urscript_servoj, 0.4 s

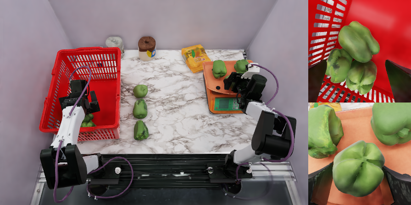R joints -16 87 40 28 -17 1, 429 -370 144, 95 3 -32, 0 -99 -12, 76. L joints 9 69 48 -37 -19 -7, 258 398 125, 44 40 -81, 40 -89 -22, 103. Camera -159 45 959, 49 0 -87, 0 -100 0
servoj([-0.2782, 1.5245, 0.7041, 0.4906, -0.2933, 0.0251]) # right
rq_move(67) # right
servoj([0.1528, 1.2058, 0.8303, -0.6467, -0.3286, -0.1174]) # left
rq_move(2) # left

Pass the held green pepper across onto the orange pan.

servoj([-0.2795, 1.5240, 0.7027, 0.4759, -0.2952, 0.0258]) # right
rq_move(154) # right
servoj([0.1456, 1.2077, 0.8297, -0.6467, -0.3294, -0.1187]) # left
rq_move(1) # left
